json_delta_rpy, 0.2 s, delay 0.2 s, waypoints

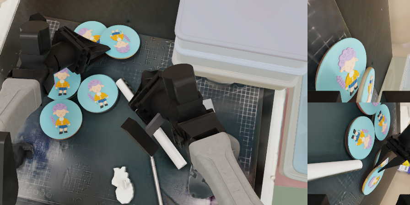R 507 81 80, 35 67 -66, 32 58 75, 30. L 571 206 31, 72 -41 -56, 46 -32 83, 13. Camera 216 16 893, 28 5 -96, 19 -98 0

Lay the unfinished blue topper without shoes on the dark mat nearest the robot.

{"right": {"position": {"x": 0.1, "y": 0.0, "z": -0.9}, "rotation": {"roll": -0.3, "pitch": 0.1, "yaw": -0.2}, "grip": 0.41}, "left": {"position": {"x": 0.0, "y": 0.0, "z": 15.0}, "rotation": {"roll": -2.3, "pitch": -2.1, "yaw": -0.3}, "grip": 0.00}}
